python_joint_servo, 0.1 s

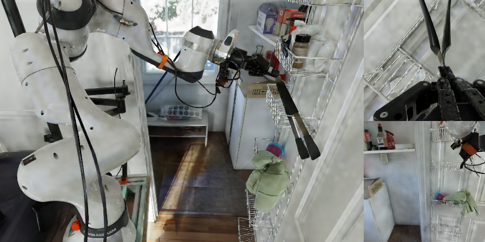R joints -52 -42 86 -121 -46 139 63, 557 312 411, 85 -47 -24, 21 71 -67, 5. Camera 188 -374 664, 6 84 -53, 100 -7 0
arm.servo_j([-0.904, -0.738, 1.508, -2.117, -0.809, 2.424, 1.099])
arm.gripper.move(0.005)

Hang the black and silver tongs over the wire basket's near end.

arm.servo_j([-0.975, -0.674, 1.545, -2.111, -0.768, 2.431, 1.090])
arm.gripper.move(0.000)
